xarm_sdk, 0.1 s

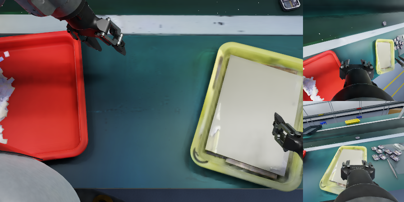R 404 -387 90, 68 23 -69, 22 -97 -11, 61. L 411 17 108, 10 -33 -94, 0 -94 33, 61. Camera 75 -192 841, 33 11 -94, 34 -94 1
right.set_servo_cartesian([403.8, -387.0, 89.6, -171.3, -45.7, 6.8])
right.set_gripper_position(505)
left.set_servo_cartesian([411.5, 17.3, 108.4, 160.7, -5.2, 1.9])
left.set_gripper_position(499)

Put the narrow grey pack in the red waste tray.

right.set_servo_cartesian([410.9, -391.0, 87.2, -169.8, -43.3, 5.8])
right.set_gripper_position(456)
left.set_servo_cartesian([419.0, -15.4, 103.3, 160.1, -1.2, 2.8])
left.set_gripper_position(444)
